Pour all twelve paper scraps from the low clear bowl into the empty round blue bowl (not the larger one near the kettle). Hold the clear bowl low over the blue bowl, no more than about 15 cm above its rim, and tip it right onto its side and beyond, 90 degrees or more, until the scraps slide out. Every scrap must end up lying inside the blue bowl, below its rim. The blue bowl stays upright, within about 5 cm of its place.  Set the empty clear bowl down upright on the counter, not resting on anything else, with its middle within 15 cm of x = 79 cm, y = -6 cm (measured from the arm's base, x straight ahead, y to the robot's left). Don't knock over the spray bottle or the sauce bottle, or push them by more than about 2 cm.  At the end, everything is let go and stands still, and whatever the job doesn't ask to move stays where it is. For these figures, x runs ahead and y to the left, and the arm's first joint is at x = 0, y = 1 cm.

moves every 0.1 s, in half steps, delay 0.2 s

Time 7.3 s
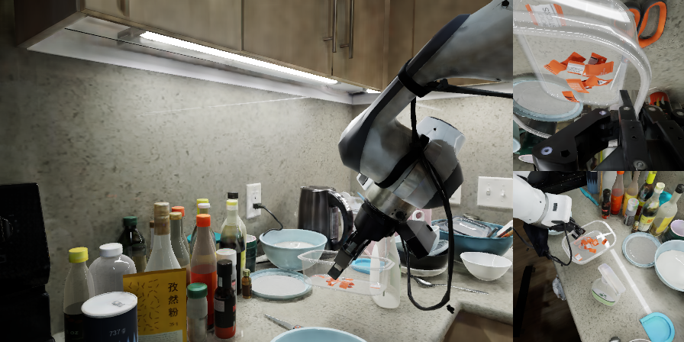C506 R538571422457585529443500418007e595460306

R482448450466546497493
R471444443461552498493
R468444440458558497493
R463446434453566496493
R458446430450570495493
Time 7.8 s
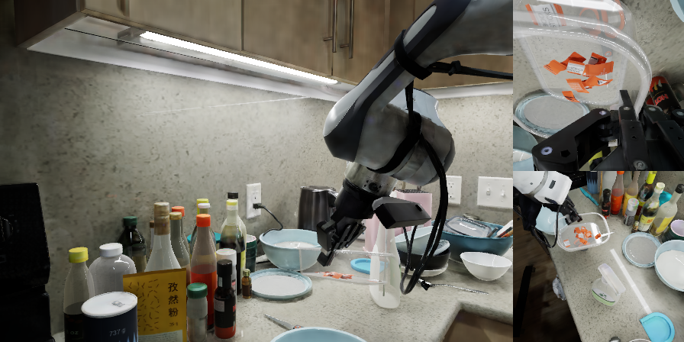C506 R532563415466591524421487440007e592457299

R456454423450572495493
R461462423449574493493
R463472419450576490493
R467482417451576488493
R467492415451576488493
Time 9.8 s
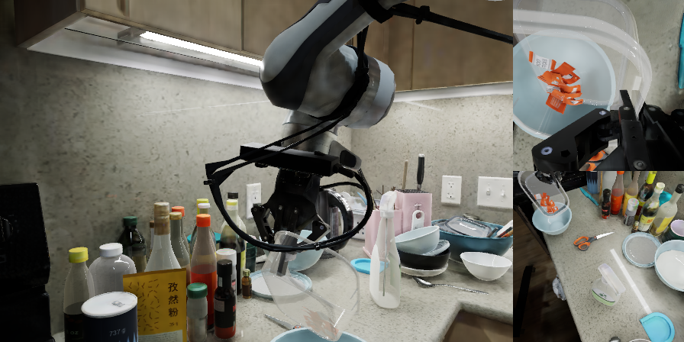C506 R509555380478597486413487547007e585458292

hold
hold
hold
hold
hold
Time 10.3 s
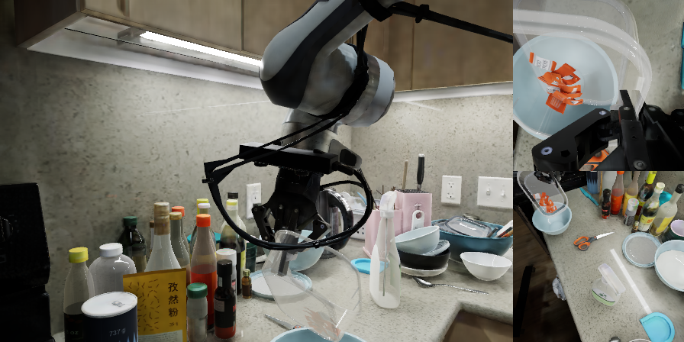C506 R509556380478597486413488548007e585458292

hold
R498498501495502510493
R496496500488506519493
R492492498475512536493
R491492496465514551493
R495492496462516560493
R498490497459516564493
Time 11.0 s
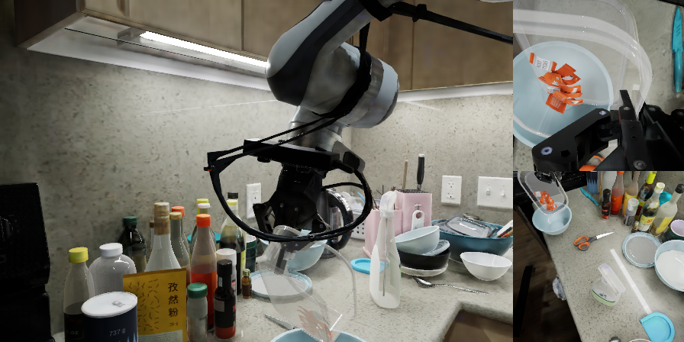C506 R507554380462589477420480556007e587458295

R502490496459518564493
R505490497460518566493
R513492502460520566493
R520496507460520566493
R533502515459522564493
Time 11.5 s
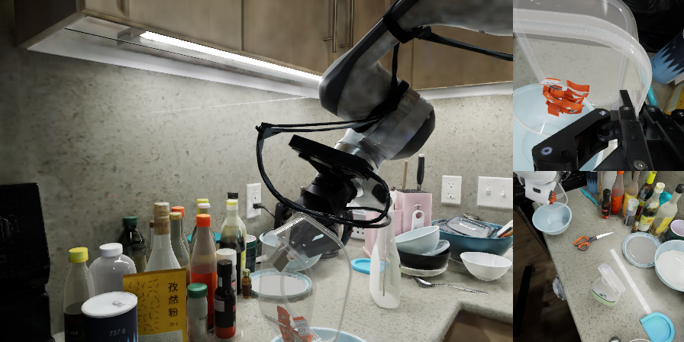C506 R508553381431563464436470571007e592460303

R542506524459522564493
R550510529463522559493
R552514532467520555493
R541512526475516543493
R531510521480514533493
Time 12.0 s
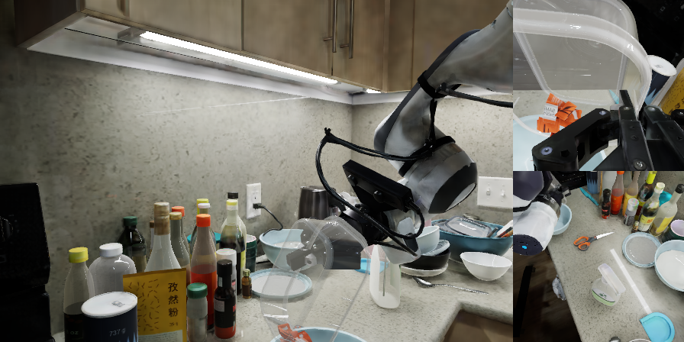C506 R517554386409519463459471586007e595467316

R514504512489510521493
R503498505494506513493
R496494500498504508493
R493492500500504507493
R496494500500504504493
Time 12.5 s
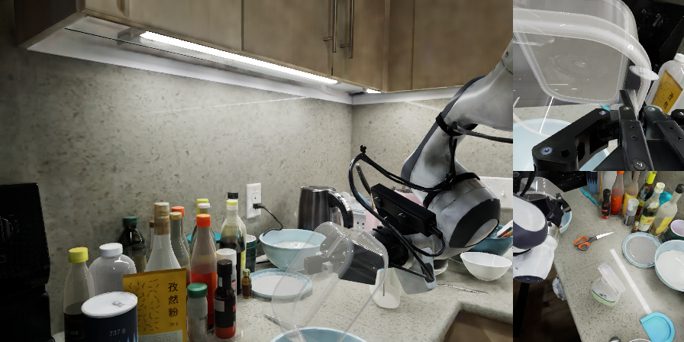C506 R520555388407508465464474590007e597472322

R498496501500504504493
hold
hold
hold
hold
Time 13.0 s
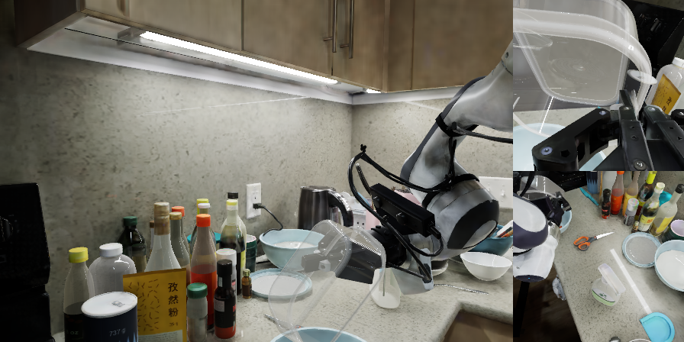C506 R520555388406506466466473590007e598472322

hold
hold
hold
hold
hold
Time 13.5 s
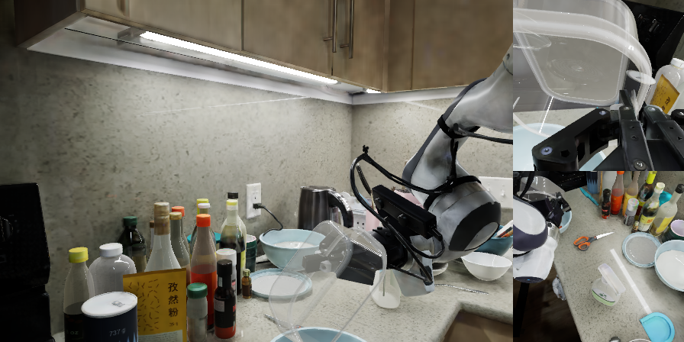C506 R520555388406505466466473590007e598472322

hold
hold
hold
hold
hold
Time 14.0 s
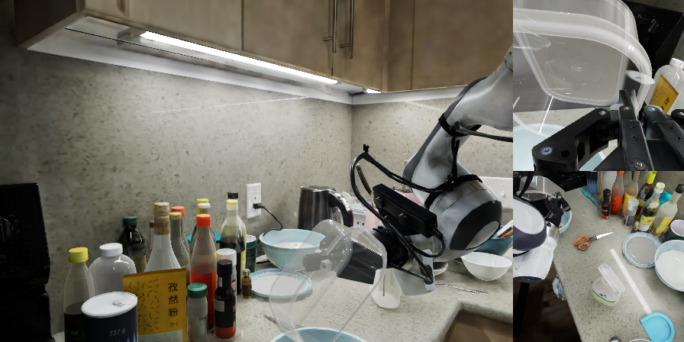C506 R520554388406506467467473590007e598471322

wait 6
R501494506510496497493
R503488512517492494493
R505476525535482488493
R509470534551474484493
R513466546566468477493
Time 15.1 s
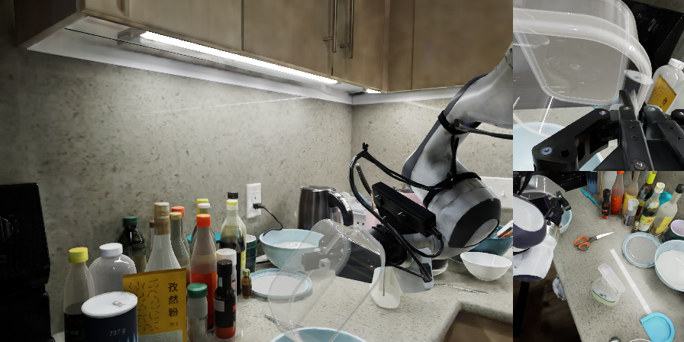C506 R520553389407511465464465586007e598470321

R515466552573464475493
R517476555580462473493
R518486557580460473493
R520500556581460472493
R522510557580460471493
